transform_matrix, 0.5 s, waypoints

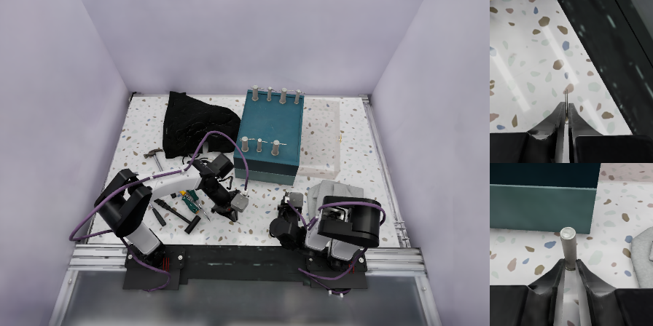R 210 -150 47, 99 -4 -13, -4 -100 0, 13. L 123 36 66, -47 -63 -62, -86 49 15, 2. Camera -184 -15 979, 50 2 -87, 2 -100 -1
right matrix: 0.134 -0.042 0.990 0.210 -0.010 -0.999 -0.041 -0.150 0.991 -0.005 -0.135 0.047; gripper: 0.013
left matrix: -0.203 -0.860 -0.467 0.123 -0.604 0.486 -0.631 0.036 0.770 0.154 -0.619 0.066; gripper: 0.002

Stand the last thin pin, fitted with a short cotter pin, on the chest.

right matrix: 0.110 -0.037 0.993 0.216 -0.109 -0.994 -0.025 -0.095 0.988 -0.106 -0.113 0.121; gripper: 0.000
left matrix: 0.102 -0.894 -0.436 0.131 -0.704 0.245 -0.666 0.055 0.703 0.375 -0.605 0.116; gripper: 0.000
